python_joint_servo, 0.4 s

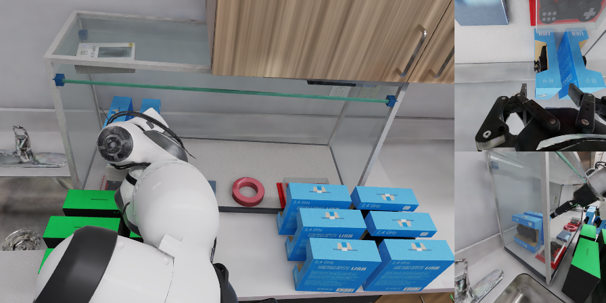R joints -111 29 96 -133 -91 167 64, 617 -110 217, 74 -8 -67, 11 99 0, 74. Camera -122 -204 923, 69 -14 -71, -10 -99 10
arm.servo_j([-1.944, 0.505, 1.676, -2.328, -1.595, 2.919, 1.121])
arm.gripper.move(0.074)

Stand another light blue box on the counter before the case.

arm.servo_j([-1.888, 0.504, 1.626, -2.307, -1.630, 2.949, 1.127])
